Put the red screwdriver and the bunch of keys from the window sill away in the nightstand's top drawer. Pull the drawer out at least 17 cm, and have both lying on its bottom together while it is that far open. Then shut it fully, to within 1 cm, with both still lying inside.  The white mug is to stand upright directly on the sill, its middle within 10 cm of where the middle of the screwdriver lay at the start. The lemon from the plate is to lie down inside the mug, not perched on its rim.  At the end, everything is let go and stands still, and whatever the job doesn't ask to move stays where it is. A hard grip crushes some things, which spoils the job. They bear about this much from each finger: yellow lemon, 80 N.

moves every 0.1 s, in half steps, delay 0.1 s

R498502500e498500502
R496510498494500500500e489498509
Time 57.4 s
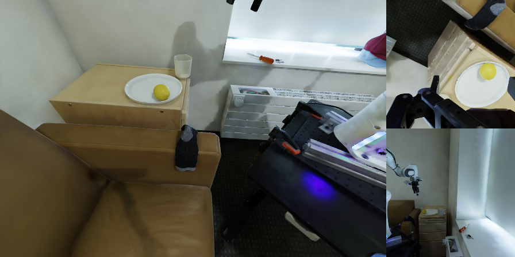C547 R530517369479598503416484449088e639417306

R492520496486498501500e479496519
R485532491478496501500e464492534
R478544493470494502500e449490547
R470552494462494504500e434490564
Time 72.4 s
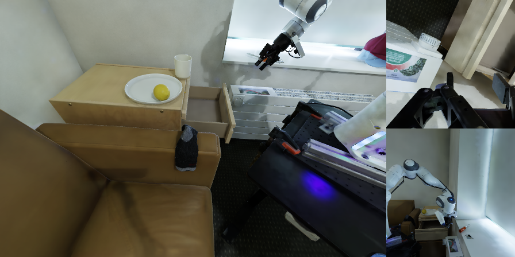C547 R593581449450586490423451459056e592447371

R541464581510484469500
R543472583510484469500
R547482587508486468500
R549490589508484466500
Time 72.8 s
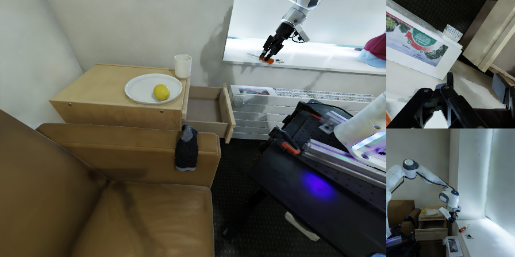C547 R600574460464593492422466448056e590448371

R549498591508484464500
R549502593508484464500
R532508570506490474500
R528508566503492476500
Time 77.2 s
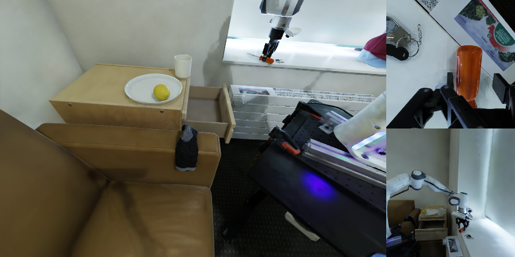C547 R617587487499600498426498433056e588471384

R508510506
R508508504
R506504502
hold
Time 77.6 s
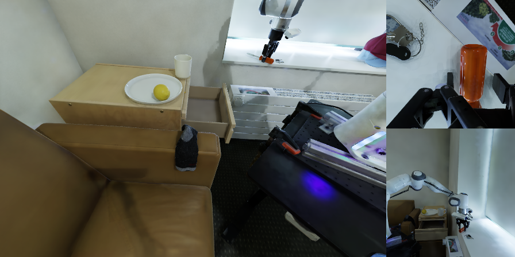C547 R618588488499600499425499434056e587473384

hold
R498496498
R498496498
R498498496
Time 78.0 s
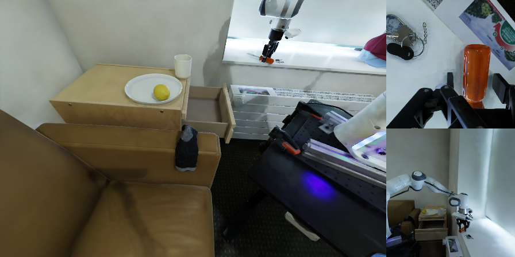C547 R618588488500600500425500433056e587473384

R498498496
R498498496
R498498496
R500500496
R500500496
R500500494500500500460
R500500494500500500460
R500500494500500500460
R500500496500500500460
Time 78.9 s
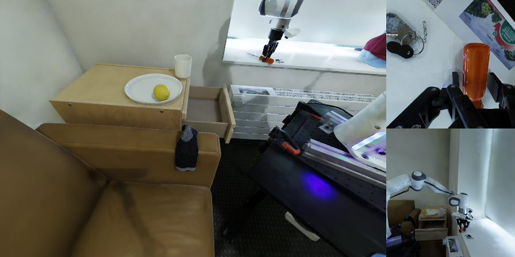C547 R618588488500600500425500433033e587473384

R500500496500500500467
R500500496500500500471
R500500496500500500471
R500500498500500500471
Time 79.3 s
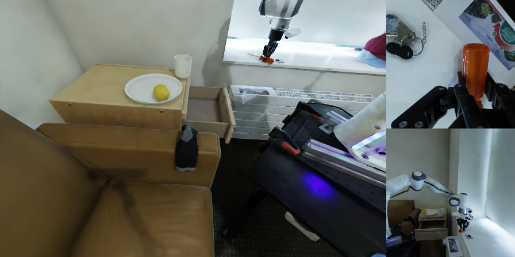C547 R618588488500600500425500434029e587473384

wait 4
R498470498
R498442496
R485422477500502502490
R470412458
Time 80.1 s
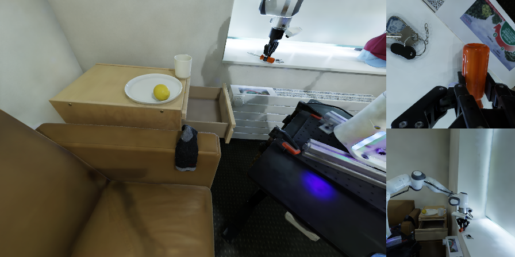C547 R619584488502600501425502434029e585471382

R456428433498506504490
R449450417498510504490
R446470405496512502490
R448482403498514500490
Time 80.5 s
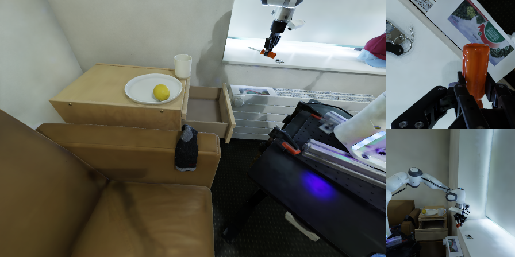C547 R612577479500600500424499435029e581463374

R449484409500514500490
R449484413502514500490
R449482417502514500490
R447480419504516502490
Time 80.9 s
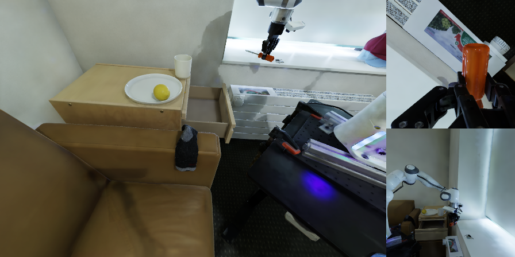C547 R604578465501600498421500439029e575457364

R447480421504516502490
R442482424504516504490
R440482426506516504490
R438484430506516504490
